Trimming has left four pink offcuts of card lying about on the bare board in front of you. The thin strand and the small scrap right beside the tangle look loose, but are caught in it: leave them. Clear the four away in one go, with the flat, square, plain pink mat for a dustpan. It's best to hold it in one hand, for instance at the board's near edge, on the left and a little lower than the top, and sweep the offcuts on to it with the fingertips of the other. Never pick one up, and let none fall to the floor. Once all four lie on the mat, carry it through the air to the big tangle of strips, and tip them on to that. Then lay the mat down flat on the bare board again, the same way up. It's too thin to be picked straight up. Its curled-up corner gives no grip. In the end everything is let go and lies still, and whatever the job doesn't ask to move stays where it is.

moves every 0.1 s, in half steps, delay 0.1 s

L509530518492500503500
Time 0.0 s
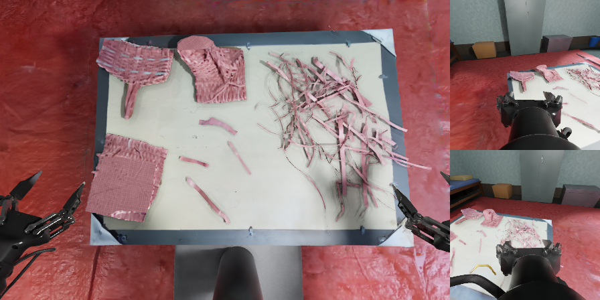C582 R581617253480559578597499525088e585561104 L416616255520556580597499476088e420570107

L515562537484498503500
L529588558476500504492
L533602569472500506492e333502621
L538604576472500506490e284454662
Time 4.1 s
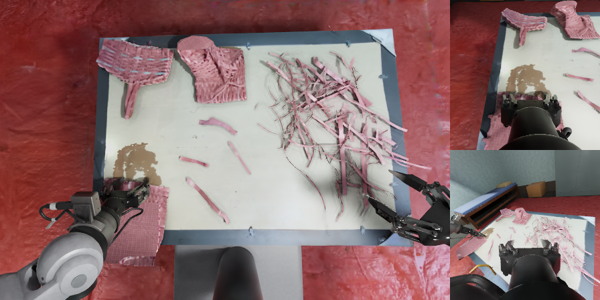C582 R564623251437552557576529558077e608560120 L429673252500588548600500501071e368561167

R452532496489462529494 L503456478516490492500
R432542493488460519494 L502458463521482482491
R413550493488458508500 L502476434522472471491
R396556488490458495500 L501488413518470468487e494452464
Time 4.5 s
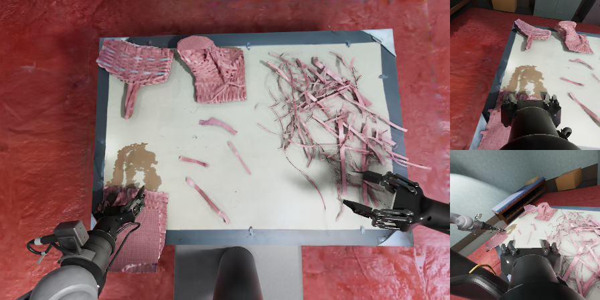C582 R552628249416543534553545572070e620564139 L429666248501582558599491511068e366553165

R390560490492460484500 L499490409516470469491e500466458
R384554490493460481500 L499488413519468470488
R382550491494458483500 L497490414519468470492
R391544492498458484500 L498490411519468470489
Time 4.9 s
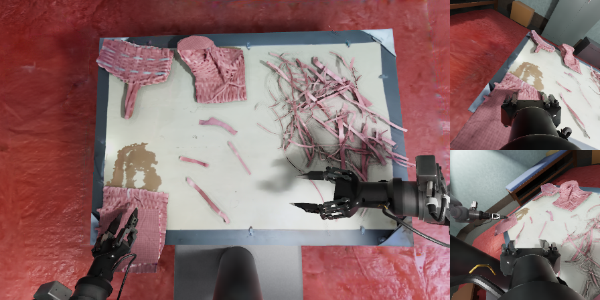C582 R527642246416554501531547582068e622575164 L429662231504569572587461532052e367546153

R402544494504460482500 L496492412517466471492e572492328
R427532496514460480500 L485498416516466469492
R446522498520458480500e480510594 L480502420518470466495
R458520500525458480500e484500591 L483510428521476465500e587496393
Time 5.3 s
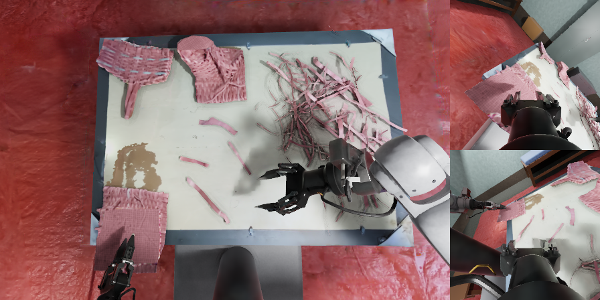C582 R510651244427566481512539591068e614586184 L431659215503556582565436541041e379545128

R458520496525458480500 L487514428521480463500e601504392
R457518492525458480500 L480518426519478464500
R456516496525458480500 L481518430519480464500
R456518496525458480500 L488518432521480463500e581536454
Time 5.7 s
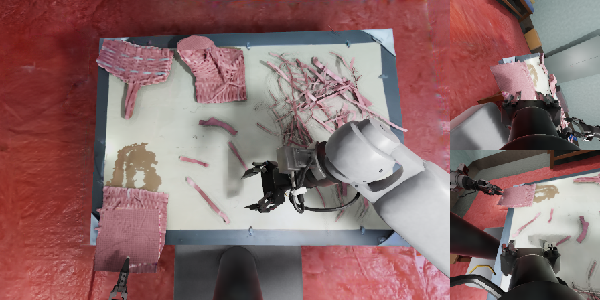C582 R502656243445580475488522597068e609586201 L430661201505541591536414536040e397547110

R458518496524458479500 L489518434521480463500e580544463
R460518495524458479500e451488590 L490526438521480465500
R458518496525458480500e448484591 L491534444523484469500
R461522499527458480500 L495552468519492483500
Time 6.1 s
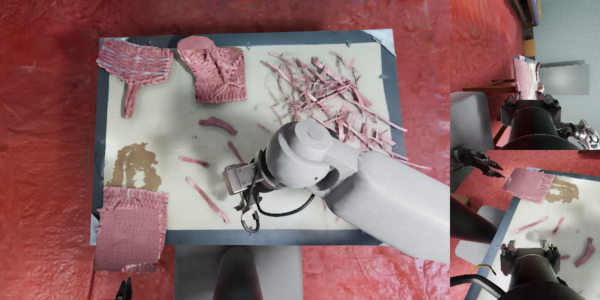C582 R494661243466591477461508592068e599586218 L429663189502523597505403523040e411557104

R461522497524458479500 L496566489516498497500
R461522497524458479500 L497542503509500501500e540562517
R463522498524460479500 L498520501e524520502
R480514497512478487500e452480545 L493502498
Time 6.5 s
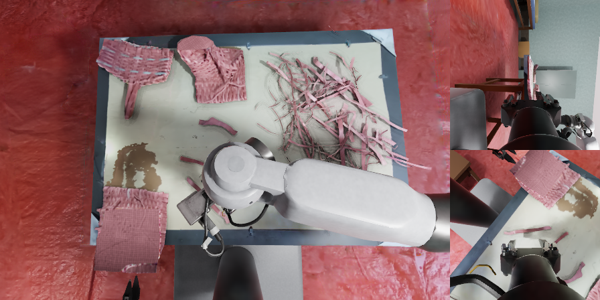C582 R485665242486598488436500576068e585584232 L429672187501514599499401514040e420571107

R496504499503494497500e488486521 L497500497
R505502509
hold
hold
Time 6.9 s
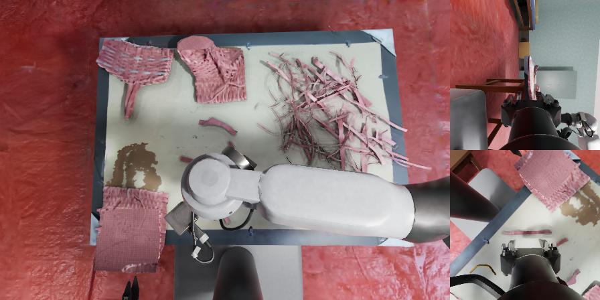C582 R484666242490599490431500572068e580582237 L429672186500514599500401514040e420572108

hold
L492500524506502500491
L483502548511506500491
L476502570515508501487
L471502572515508501492
Re501484515 L475502566513508502490e499540534
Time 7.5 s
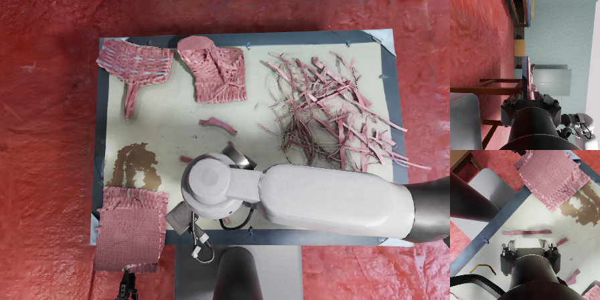C582 R484666242490599490431500572068e580582238 L426672196504506600499400506028e419577112

Re500482517 L477502559513508502494e503538531
R503500503 L480502535507502502476
L492504513503500501478
L500502500500500500488
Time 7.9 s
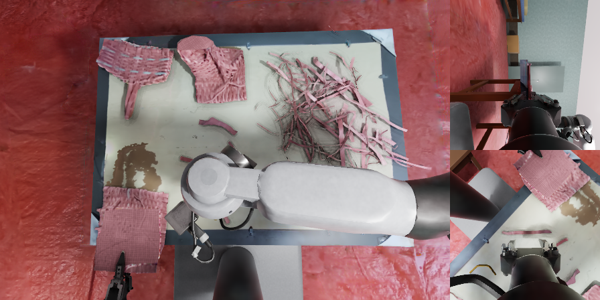C582 R484666242490599491431500572068e580580239 L422672205508499600500400499008e418583117

hold
hold
hold
L505482473496498499496
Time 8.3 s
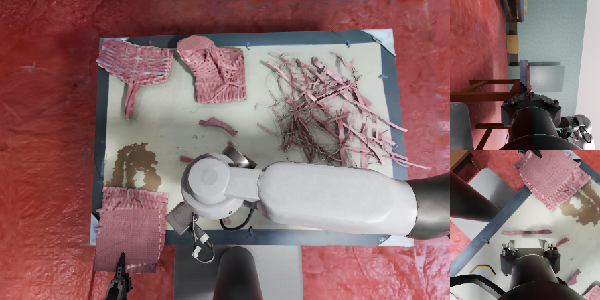C582 R484666242490599490431500572068e580580239 L422672205508499600500400499004e418582116

L510460443494498500496
L527456403492494501496
L541464388492490501496
Re500488511 L559474381489488500496e564442441
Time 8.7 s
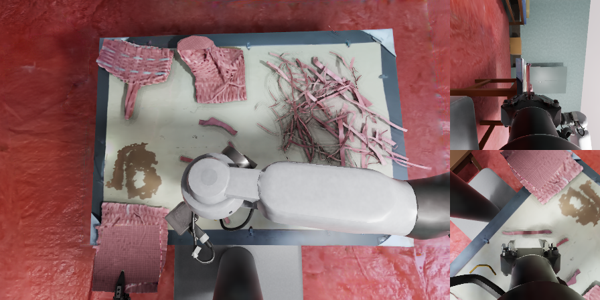C582 R484666242490599490431500572068e580579240 L426667191505504600501400504004e420573109

Re498486513 L567480385487492500496e565446449
L576484397487494500496
L585492406487498498496
L572522440487500498496
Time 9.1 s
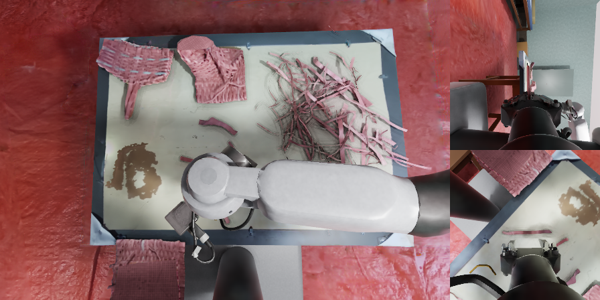C582 R484666242490599491431500572068e580578241 L441664169500514599500401514004e432565100

L549552470489500500496
R501516497503504497500 L527558510
R505534496504508494500 L521556529
R506536492503506497500 L510538552507500502496e495556534
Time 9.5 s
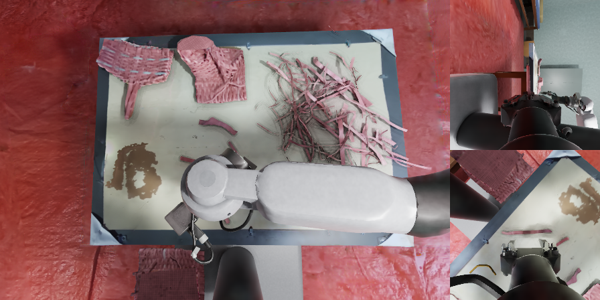C582 R484668242491599492432500574068e580579240 L450673164500520598500402520004e438569101

R506528494503506497500 L507522568511500500496e489550534
R504520499 L507512572513502500496
R499518498e495504498 L503512567511502500496
R499510503 L501506540507500502496
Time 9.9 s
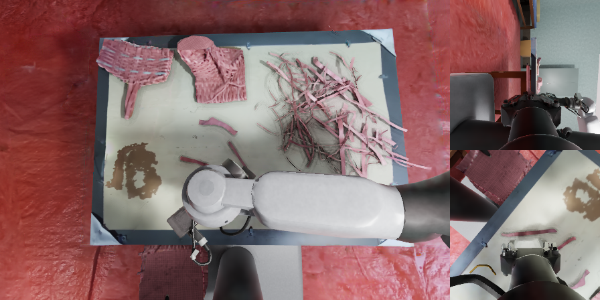C582 R485673241493600494435500576068e579581239 L451679176500514599500401514004e437578107

R500504500 L501500515
R502504499
R502504499
R502504499 L499496503
